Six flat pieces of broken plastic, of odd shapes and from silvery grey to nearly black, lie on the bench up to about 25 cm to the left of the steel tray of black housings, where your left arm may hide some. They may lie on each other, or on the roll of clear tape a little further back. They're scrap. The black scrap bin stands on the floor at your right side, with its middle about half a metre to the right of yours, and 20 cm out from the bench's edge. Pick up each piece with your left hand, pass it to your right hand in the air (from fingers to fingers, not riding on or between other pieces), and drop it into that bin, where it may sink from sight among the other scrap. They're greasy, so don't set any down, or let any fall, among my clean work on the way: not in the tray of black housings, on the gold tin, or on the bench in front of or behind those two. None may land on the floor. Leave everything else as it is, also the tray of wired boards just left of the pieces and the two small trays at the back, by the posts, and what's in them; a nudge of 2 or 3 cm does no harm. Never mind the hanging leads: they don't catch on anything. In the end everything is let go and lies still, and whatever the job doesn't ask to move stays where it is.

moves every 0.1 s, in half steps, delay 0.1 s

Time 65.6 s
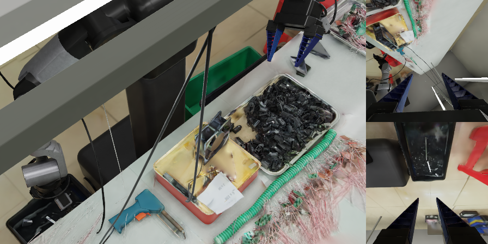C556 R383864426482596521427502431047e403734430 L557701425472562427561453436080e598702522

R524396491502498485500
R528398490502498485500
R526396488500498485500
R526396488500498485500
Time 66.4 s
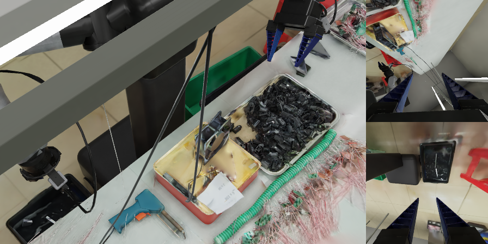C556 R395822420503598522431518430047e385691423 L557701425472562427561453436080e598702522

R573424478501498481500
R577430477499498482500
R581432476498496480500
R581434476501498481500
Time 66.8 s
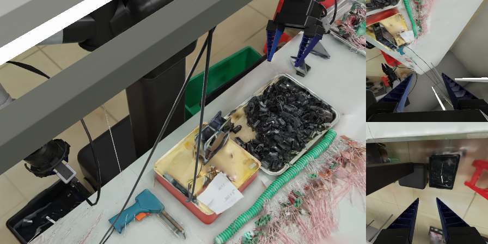C556 R410806415517596522435527429047e387677419 L557701425472562427561453436080e598702522

R581434476501498481500
R580432474498496480500
R545460484499498488500
R513488494
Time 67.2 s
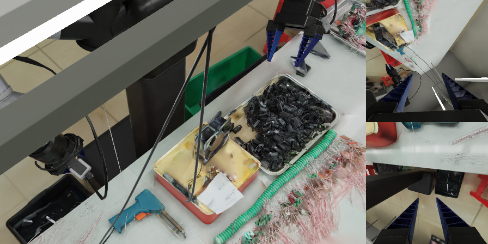C556 R426793411529593522440536429047e386672423 L557701425472562427561453436080e598702522

hold
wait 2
L506502500501496502500e499502502
L525512499504490507500e498510509
L552526499508480512500e495520518
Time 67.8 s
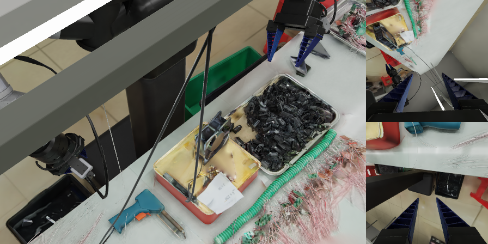C556 R426792410530593522440536429047e386672423 L558702425472563427562454437080e598703523

L578544502512470519500e491532528
L597562509514462525500e486540538
L615582522517454528500e481546547
L629602541522446531500e475548555
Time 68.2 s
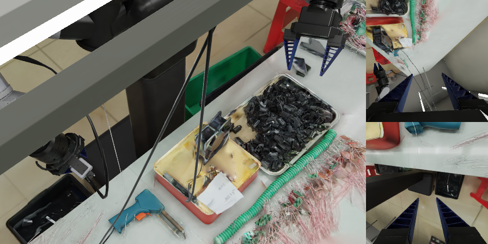C556 R426792411530593522440536428047e386672424 L578715427482566427584472454080e595710531

L638622563526440532500e468546562
L637638591531438533500e464542567
L630652622533434534500e457538573
L620658650534430532500e450532577
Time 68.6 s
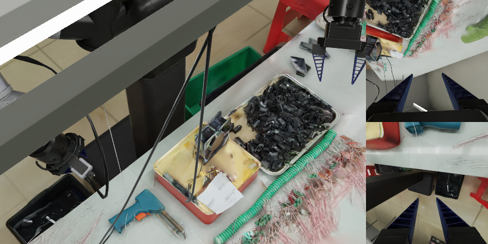C556 R426792411530593522440536428047e386672424 L607743445497578438600500494080e587719545

L601660679538430530500e446524577
L579654702540432528500e443516575
L556642717541434525500e440508572
L531624724540438522500e443500567
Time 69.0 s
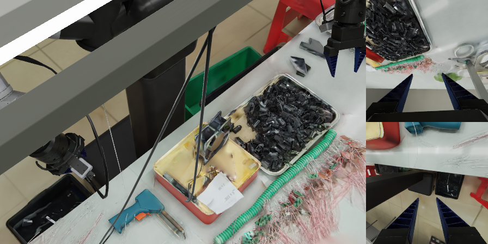C556 R426792411530593522440536428047e386672424 L625774486505593464588513545080e576722560

L511602720537442518500e443492563
L495580708536448516500e449488553
L484558686533456513500e456486542
L480540652526466509500e464488534
